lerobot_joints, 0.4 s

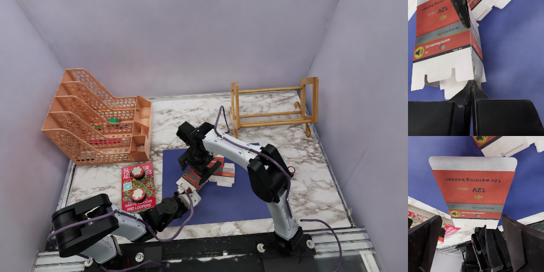R joints 43 119 99 -66 -3 87, 274 10 83, 1 9 -100, -70 -71 -7, 87. L joints -64 91 14 52 -19 12, 206 40 24, 68 -61 -41, -74 -59 -33, 0. Camera -127 -18 934, 56 -2 -83, -7 -100 -2
{"right_j1.pos": 42.8, "right_j2.pos": 119.1, "right_j3.pos": 99.5, "right_j4.pos": -66.1, "right_j5.pos": -2.6, "right_j6.pos": 87.2, "right_grip.pos": 99, "left_j1.pos": -64.3, "left_j2.pos": 91.4, "left_j3.pos": 13.6, "left_j4.pos": 52.1, "left_j5.pos": -19.5, "left_j6.pos": 12.2, "left_grip.pos": 0}

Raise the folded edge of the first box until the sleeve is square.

{"right_j1.pos": 43.3, "right_j2.pos": 118.8, "right_j3.pos": 97.3, "right_j4.pos": -64.5, "right_j5.pos": -2.9, "right_j6.pos": 87.7, "right_grip.pos": 100, "left_j1.pos": -64.4, "left_j2.pos": 92.3, "left_j3.pos": 12.5, "left_j4.pos": 48.0, "left_j5.pos": -19.1, "left_j6.pos": 12.3, "left_grip.pos": 0}
